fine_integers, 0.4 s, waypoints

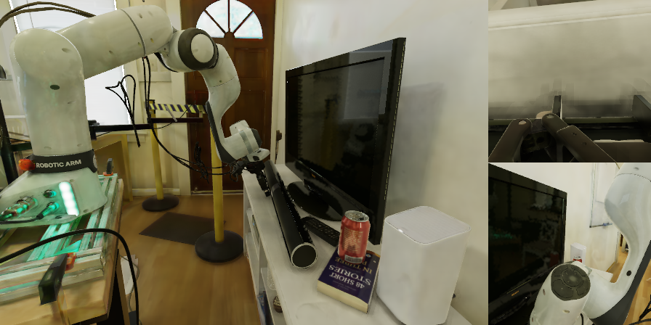R 672 220 11, 37 -16 -92, 39 92 0, 73. Camera 167 -666 433, 39 88 -27, 92 -40 0
67236,22021,1139,5457,26773,-1130,7250

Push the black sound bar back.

71555,20635,795,5429,26546,-1306,7237
